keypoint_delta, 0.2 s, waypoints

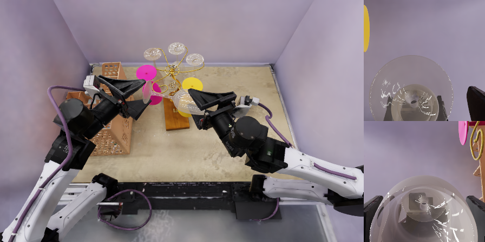R 37 445 319, -43 0 90, 0 100 0, 69. L -115 441 342, 61 -2 79, -1 -100 -1, 87. Camera 859, 0 88 48, 100 0 0

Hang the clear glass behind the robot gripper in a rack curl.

R500500500500515500500485500 L507501500498501504496501503
